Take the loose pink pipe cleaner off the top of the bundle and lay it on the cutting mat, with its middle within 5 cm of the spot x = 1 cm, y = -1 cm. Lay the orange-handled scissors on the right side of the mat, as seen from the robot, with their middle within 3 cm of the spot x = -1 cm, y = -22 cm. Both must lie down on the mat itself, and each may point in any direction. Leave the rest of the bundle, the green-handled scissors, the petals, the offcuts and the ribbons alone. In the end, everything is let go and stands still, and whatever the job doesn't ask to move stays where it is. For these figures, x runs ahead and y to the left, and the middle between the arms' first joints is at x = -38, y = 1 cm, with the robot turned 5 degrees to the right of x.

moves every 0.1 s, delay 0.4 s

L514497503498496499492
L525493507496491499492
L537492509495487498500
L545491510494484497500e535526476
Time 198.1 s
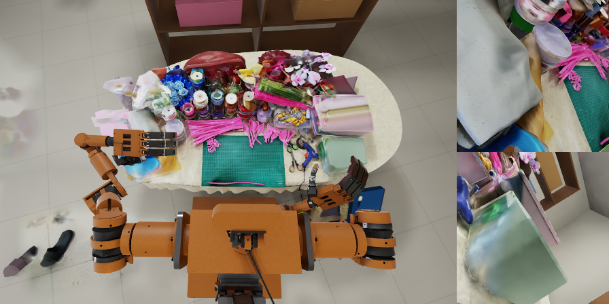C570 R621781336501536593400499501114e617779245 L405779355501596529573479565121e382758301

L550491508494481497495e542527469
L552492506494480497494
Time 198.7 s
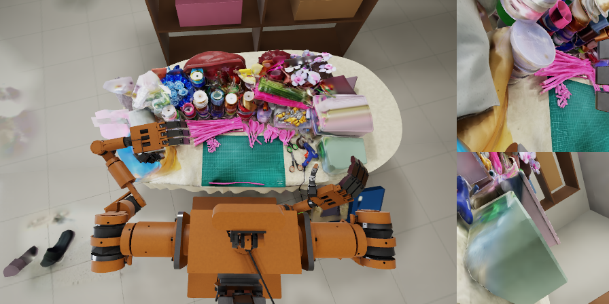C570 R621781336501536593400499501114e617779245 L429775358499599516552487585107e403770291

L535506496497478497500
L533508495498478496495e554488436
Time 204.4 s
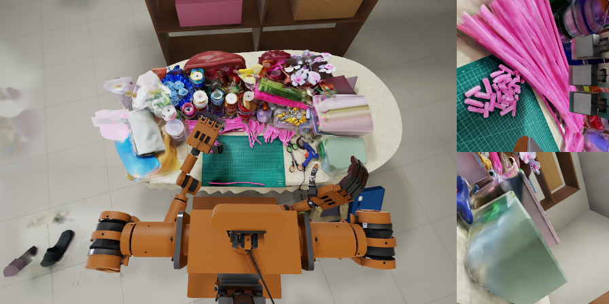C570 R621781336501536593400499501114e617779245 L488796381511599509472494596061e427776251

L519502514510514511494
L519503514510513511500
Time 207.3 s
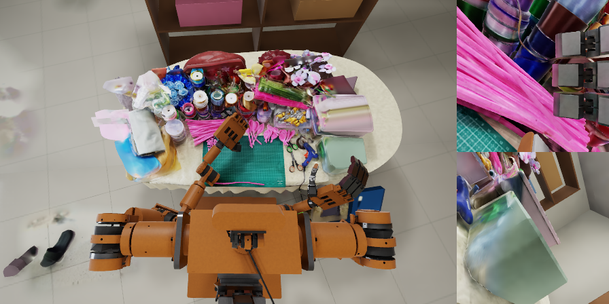C570 R621781336501536593400499501114e617779245 L503804399460582540489452587039e442770269

L500501494
L500501496
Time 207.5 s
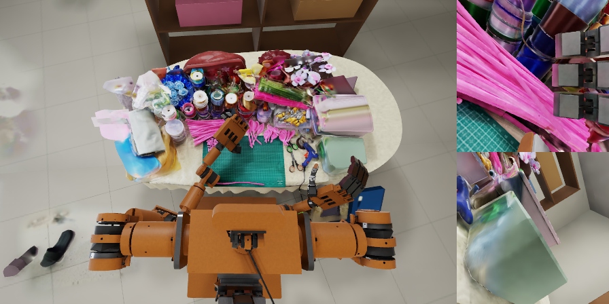C570 R621781336501536593400499501114e617779245 L503804397460582540489452587039e441771267

L499501497
L501494500499504500500
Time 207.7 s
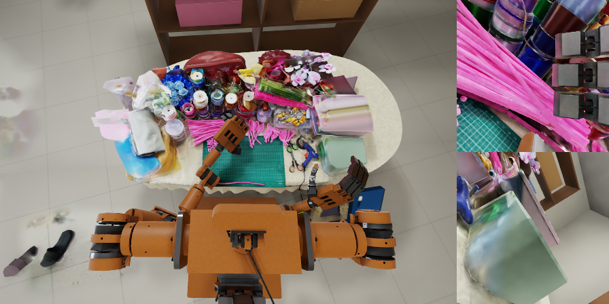C570 R621781336501536593400499501114e617779245 L503805395460582540489452587039e440772266

L503487502498508499500
L502488503498512498500
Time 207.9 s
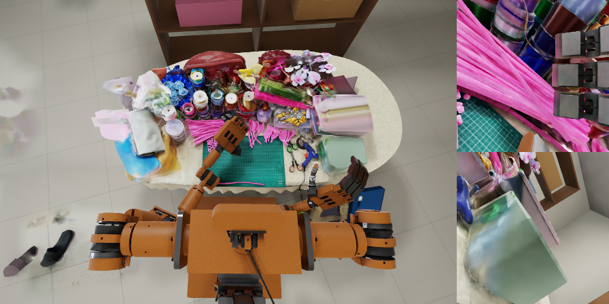C570 R621781336501536593400499501114e617779245 L503804395460582540489452587039e439772265

L502493502497515498500e450500536
L501496502497516499500e453495539
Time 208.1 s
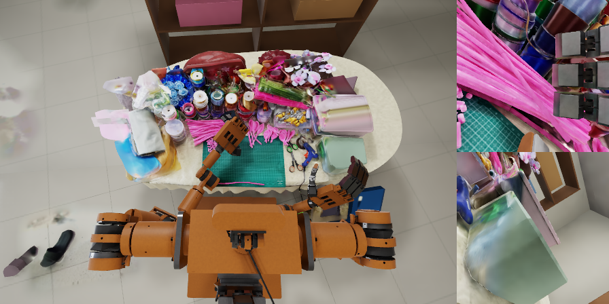C570 R621781336501536593400499501114e617779245 L503804394461583540490453588039e438772265

L501497501496515499500
L502497501496515498500
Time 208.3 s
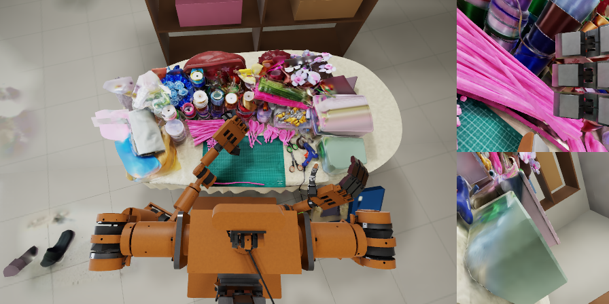C570 R621781336501536593400499501114e617779245 L504802394465584541496455589039e431773269

L503498501497516497500
L501499502499509499500
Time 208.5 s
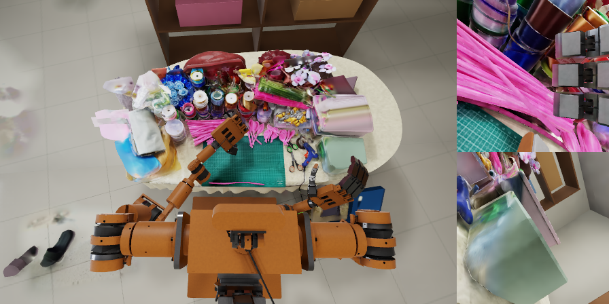C570 R621781336501536593400499501114e617779245 L504801394471586542505457590039e421773277

L499498502
hold
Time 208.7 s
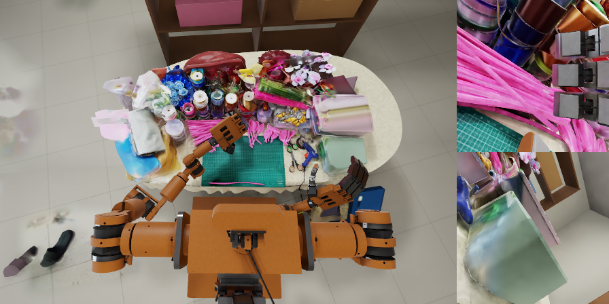C570 R621781336501536593400499501114e617779245 L505800394477588542515461591039e414771284

hold
hold
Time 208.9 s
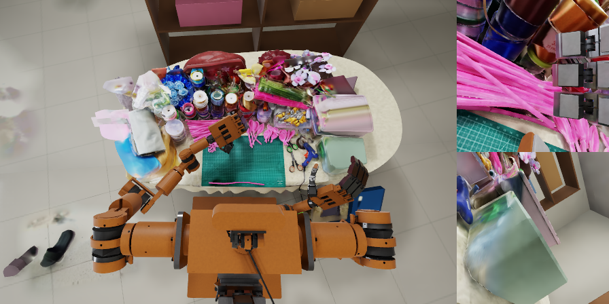C570 R621781336501536593400499501114e617779245 L505800395483589542524462589039e410768291

hold
L497508509500502498487
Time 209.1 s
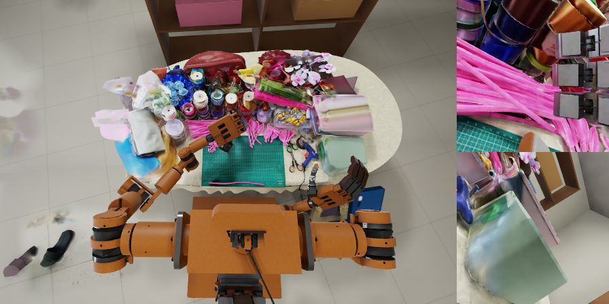C570 R621781336501536593400499501114e617779245 L505800395483589543524462589039e409768291

L494515518501503496487
L496513516501502497500
L500507510
L501504505500500500494e512499502
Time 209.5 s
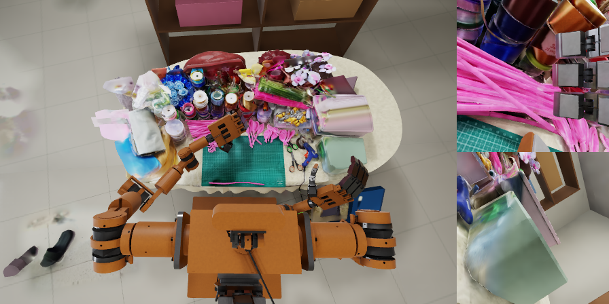C570 R621781336501536593400499501114e617779245 L506801395484589543525462589031e410767292

L500503504500500500494e511500500
L500502503
